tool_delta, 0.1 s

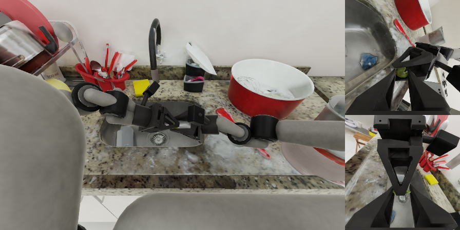R 7 368 324, -93 28 24, 9 -46 88, 33. L 4 361 317, 82 54 19, 57 -72 -41, 27. Base. Camera 476, 0 71 71, 100 0 0

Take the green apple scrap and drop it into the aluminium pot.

R500500500500500500496 L500500500500500500498 B500500500
